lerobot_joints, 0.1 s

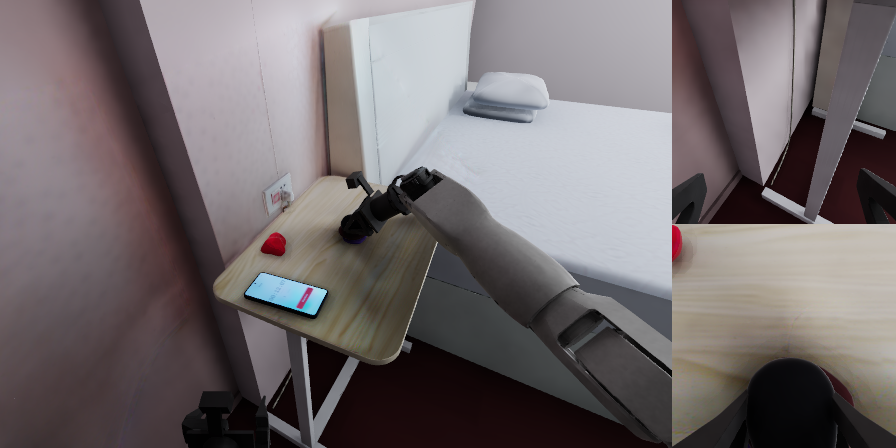R joints -60 -17 49 57 -17 -40 49, 828 18 37, 35 64 -68, 88 -47 0, 43. L joints -30 3 2 -126 3 26 0, 453 236 -95, 94 -1 -33, -1 -100 0, 89. Torso joints -590. Base. Camera 153 58 520, 81 0 -58, 0 -100 0
{"right_j1.pos": -59.6, "right_j2.pos": -16.9, "right_j3.pos": 48.5, "right_j4.pos": 56.8, "right_j5.pos": -16.9, "right_j6.pos": -40.0, "right_j7.pos": 48.6, "right_grip.pos": 48, "left_j1.pos": -30.0, "left_j2.pos": 2.8, "left_j3.pos": 1.7, "left_j4.pos": -126.5, "left_j5.pos": 3.2, "left_j6.pos": 25.7, "left_j7.pos": 0.0, "left_grip.pos": 99, "t1.pos": -590.0, "forward.pos": 0.0, "left.pos": 0.0, "turn_left.pos": 0.0}

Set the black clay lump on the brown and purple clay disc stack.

{"right_j1.pos": -59.6, "right_j2.pos": -16.9, "right_j3.pos": 48.5, "right_j4.pos": 56.8, "right_j5.pos": -16.9, "right_j6.pos": -40.0, "right_j7.pos": 48.6, "right_grip.pos": 45, "left_j1.pos": -30.0, "left_j2.pos": 2.8, "left_j3.pos": 1.7, "left_j4.pos": -126.5, "left_j5.pos": 3.2, "left_j6.pos": 25.7, "left_j7.pos": 0.0, "left_grip.pos": 99, "t1.pos": -590.0, "forward.pos": 0.0, "left.pos": 0.0, "turn_left.pos": 0.0}
